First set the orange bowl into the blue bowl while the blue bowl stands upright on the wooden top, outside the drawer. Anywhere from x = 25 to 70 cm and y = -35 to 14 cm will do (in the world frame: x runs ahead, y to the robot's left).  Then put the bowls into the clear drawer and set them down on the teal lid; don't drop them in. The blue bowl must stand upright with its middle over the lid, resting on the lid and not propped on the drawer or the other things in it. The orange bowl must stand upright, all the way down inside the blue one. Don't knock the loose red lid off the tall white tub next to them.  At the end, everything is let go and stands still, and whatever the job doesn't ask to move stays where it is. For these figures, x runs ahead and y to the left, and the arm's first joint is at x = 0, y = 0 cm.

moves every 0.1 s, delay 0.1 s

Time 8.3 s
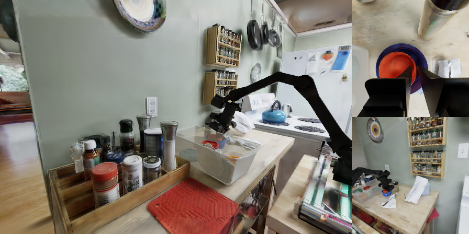C511 R559568440477595522578505563012

R500484500
R500484500
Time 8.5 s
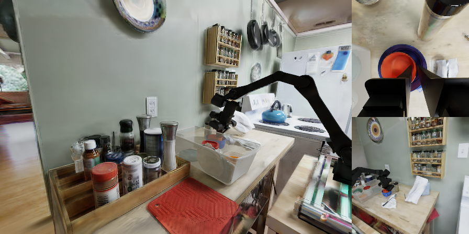C511 R559565440477595522578505563012

R499489500
R500495500
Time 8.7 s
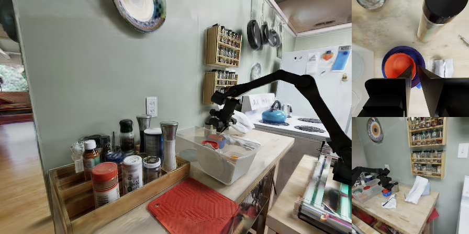C511 R558562440477595522578505563012

hold
hold
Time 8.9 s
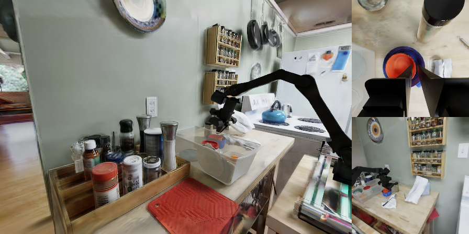C511 R558562440477595522578505563012

hold
R505499503501501499500
R510500507502501498500
R512501508502501497500
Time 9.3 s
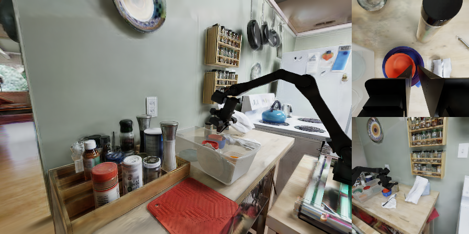C511 R560562441478595523578503562012

R512501508502501497500
R508500505
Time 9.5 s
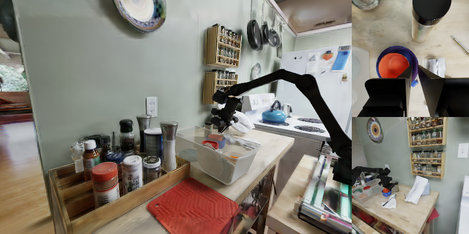C511 R563562443480595524579501561012

R505505502
R501507500
